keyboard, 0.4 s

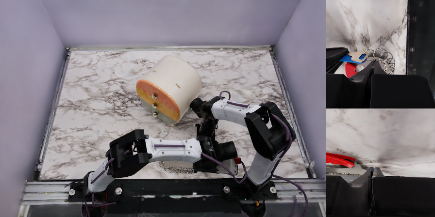R 158 941 321, -12 96 -27, 98 7 -16, 3. L 144 929 262, 21 98 8, -14 11 -98, 2. Camera 965, 0 87 49, 100 0 0

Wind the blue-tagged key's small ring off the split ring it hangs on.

R> a1 w1 x3 L> r1 s1 x2
